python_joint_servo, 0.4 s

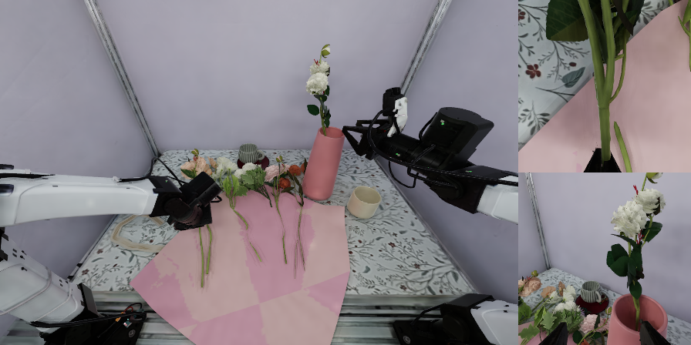R joints 17 67 49 19 -17 1, 364 -227 348, 82 57 2, 57 -82 -1, 57. L joints -44 93 55 -35 -23 -54, 282 216 68, 48 10 -87, 22 -97 1, 2. Camera -91 8 579, 77 2 -64, 2 -100 -1
right.servo_j([0.305, 1.165, 0.850, 0.329, -0.301, 0.022])
right.gripper.move(0.057)
left.servo_j([-0.777, 1.621, 0.965, -0.616, -0.410, -0.945])
left.gripper.move(0.002)

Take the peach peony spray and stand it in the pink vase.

right.servo_j([0.305, 1.165, 0.856, 0.331, -0.301, 0.022])
right.gripper.move(0.058)
left.servo_j([-0.844, 1.498, 0.993, -0.507, -0.586, -0.867])
left.gripper.move(0.000)
